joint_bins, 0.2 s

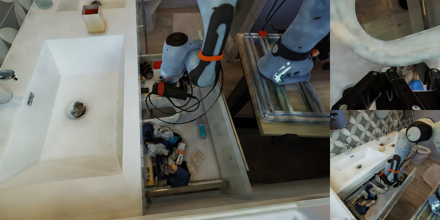R joints 8 44 3 -133 -2 182 110, 487 97 -242, 9 5 -99, 99 -13 8, 32. Camera 473 512 435, 2 -45 -89, -100 -5 0

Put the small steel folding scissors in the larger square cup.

128 128 128 128 127 128 129 95
